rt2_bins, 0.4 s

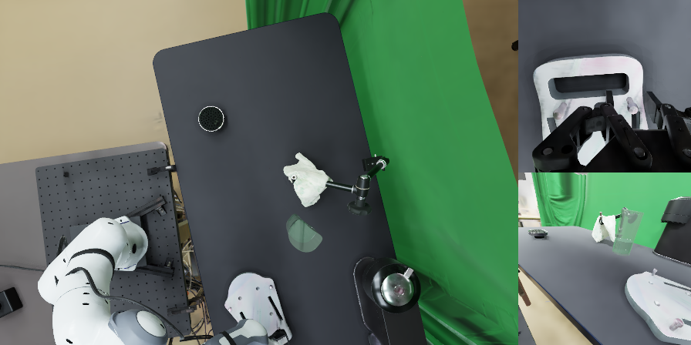R 390 -407 33, 0 1 -100, -97 -25 -1, 39. Camera 474 112 1379, 1 4 -100, 99 -16 0

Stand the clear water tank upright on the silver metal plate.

0 128 128 129 128 127 128 0
